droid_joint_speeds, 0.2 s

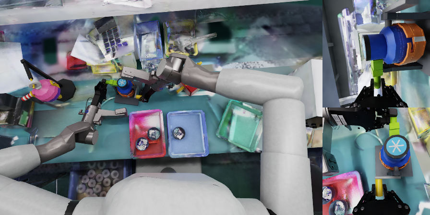R joints 88 11 -112 -77 79 36 24, 400 125 91, -8 52 -85, 97 -14 -17, 18. L joints -62 74 117 -112 0 33 40, 464 296 114, 96 -13 -25, -25 3 -97, 16. Camera 138 3 855, 27 4 -96, 1 -100 -4

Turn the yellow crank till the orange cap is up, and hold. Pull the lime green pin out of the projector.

[0.00, 0.00, 0.00, -0.01, 0.00, 0.00, -0.02, 1.00, -0.03, 0.04, 0.01, 0.04, 0.02, -0.09, -0.02, 1.00]
